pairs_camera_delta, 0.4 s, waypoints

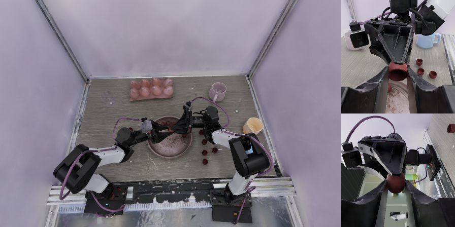R 12 72 868, -100 0 1, 1 50 87, 28. L -10 78 858, 95 -32 -1, 27 83 -48, 29. Camera 1002, 0 -50 -86

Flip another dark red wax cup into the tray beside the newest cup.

R: position x=+7 y=-1 z=+1 rotation rx=+0.2 ry=+1.2 rz=-0.6 grip=-5 | L: position x=-9 y=+3 z=+0 rotation rx=-0.9 ry=-1.4 rz=+0.2 grip=+26
